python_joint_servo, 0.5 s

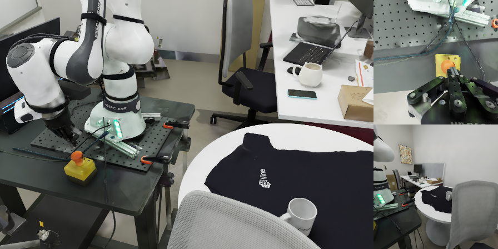R joints -98 -25 -5 -171 -4 133 -2, -51 -241 239, 3 24 -97, 99 -12 0, 0. Camera 517 -877 907, -24 76 -61, 95 31 0
arm.servo_j([-1.706, -0.434, -0.080, -2.990, -0.070, 2.321, -0.030])
arm.gripper.move(0.000)

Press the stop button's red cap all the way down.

arm.servo_j([-1.708, -0.345, -0.083, -3.023, -0.074, 2.443, -0.030])
